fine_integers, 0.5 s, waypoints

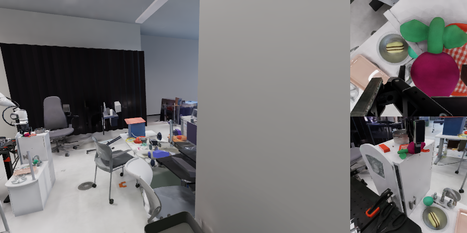R 525 -117 21, 0 0 -100, 59 81 0, 76. Camera 1527 -2984 790, 36 91 -22, 93 -36 0
52503,-11675,2069,-9779,-29838,-3,7633

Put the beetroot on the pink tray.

52395,-11555,2427,-9791,-29853,-57,7573
